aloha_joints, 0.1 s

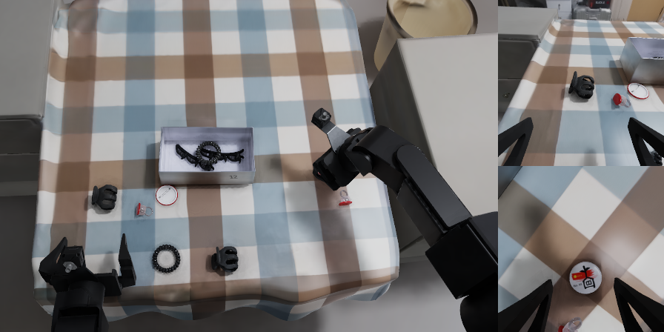R joints -58 31 66 -53 -60 21 58, 592 -230 43, 26 23 -94, 65 -76 0, 66. L joints -3 -4 0 104 5 1 -31, 450 219 66, 94 -1 -35, 0 -100 3, 99. Camera 224 24 916, 39 -10 -92, -8 -99 7
[-0.057, -0.064, 0.003, 1.815, 0.089, 0.019, -0.544, 0.99, -1.016, 0.543, 1.148, -0.929, -1.052, 0.368, 1.014, 0.66]

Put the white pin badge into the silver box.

[-0.057, -0.064, 0.003, 1.815, 0.089, 0.019, -0.544, 0.99, -1.008, 0.543, 1.134, -0.927, -1.041, 0.374, 1.016, 0.67]
